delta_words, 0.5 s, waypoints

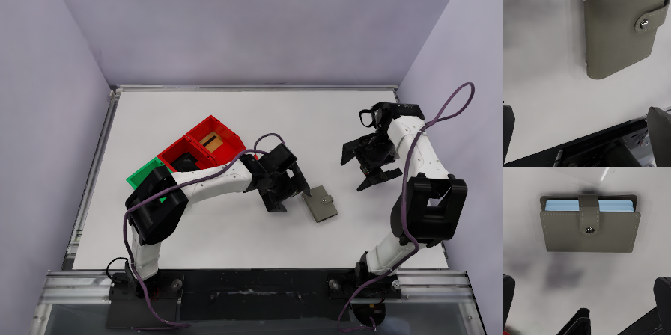R 298 803 451, -2 100 -1, 37 0 -93, 85. L 130 860 395, 50 85 19, 79 -53 31, 85. Camera 948, 0 86 51, 100 0 0

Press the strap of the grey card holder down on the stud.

R down 1 near 1 tipaway 0 open 1 L right 4 up 34 away 3 tipaway 2 tipright 5 open 1
